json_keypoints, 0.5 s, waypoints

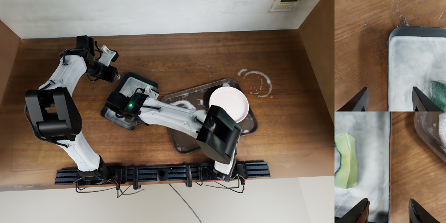R 245 71 119, 43 0 -90, -44 -87 -21, 38. L 426 207 108, 28 -33 -90, -45 -87 18, 43. Camera -44 -24 843, 36 -1 -93, -4 -100 -1
{"right": {"points": [194.0, 71.2, 227.4, 258.3, 96.1, 125.1, 232.6, 45.6, 113.0]}, "left": {"points": [392.5, 246.8, 216.3, 412.2, 179.6, 113.9, 440.5, 234.8, 102.6]}}

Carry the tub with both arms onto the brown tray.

{"right": {"points": [191.6, 75.6, 215.6, 256.8, 97.3, 113.0, 231.6, 45.4, 102.7]}, "left": {"points": [392.9, 246.9, 216.1, 412.9, 180.2, 113.5, 441.0, 235.0, 102.4]}}
